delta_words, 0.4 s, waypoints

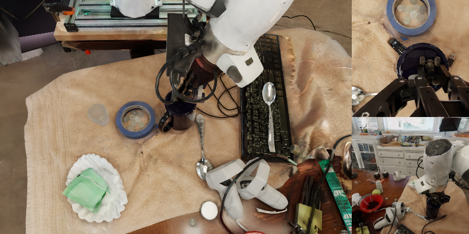R 23 514 326, -34 94 1, 3 0 100, 25. Camera 641, 1 89 45, 100 -1 0

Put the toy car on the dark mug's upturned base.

R left 3 down 5 near 6 cw 1 tipleft 1 close 25
